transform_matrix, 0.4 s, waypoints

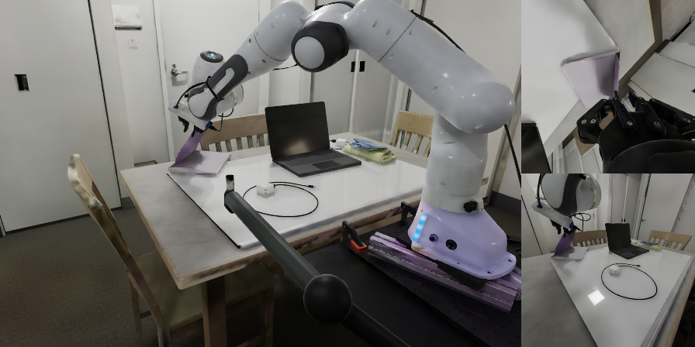R 813 326 165, 60 4 -80, 58 66 47, 30. Camera -405 734 494, 80 -47 -37, -50 -86 0
matrix: -0.547 0.585 0.599 0.813 0.750 0.661 0.040 0.326 -0.372 0.471 -0.800 0.165; gripper: 0.030

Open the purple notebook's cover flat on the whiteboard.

matrix: -0.550 0.587 0.594 0.811 0.748 0.663 0.038 0.325 -0.372 0.465 -0.803 0.164; gripper: 0.031
